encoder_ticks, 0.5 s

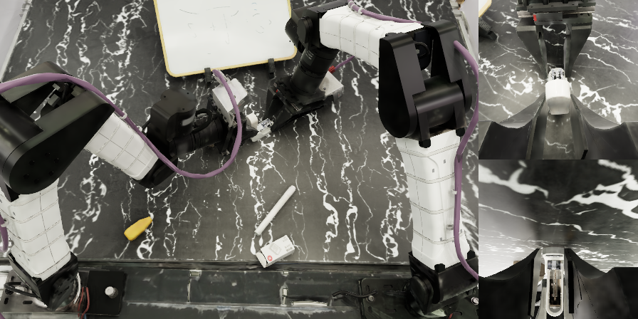R joints 22 136 106 -65 -20 77, 358 -63 12, -21 27 -94, -82 -57 2, 26. L joints -38 110 34 60 20 5, 321 -10 49, 51 -82 -25, -85 -53 0, 23. Camera -108 7 707, 47 0 -88, 2 -100 1
2301,3597,3256,1303,1825,2928,26,1621,3298,2440,2729,2275,2107,23

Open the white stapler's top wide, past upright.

2271,3596,3270,1306,1874,2907,0,1639,3278,2409,2744,2293,2110,20
